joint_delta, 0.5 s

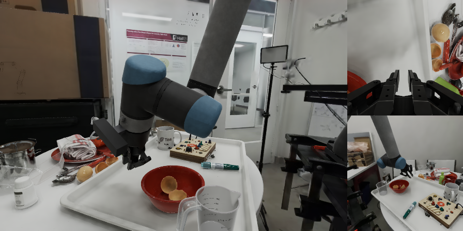R joints -171 -49 121 -185 -112 -70, 569 128 90, 42 -31 -85, 85 -19 49, 17. Camera 275 488 307, 39 -90 -18, -92 -40 1

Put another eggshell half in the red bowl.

R391596407340714305501
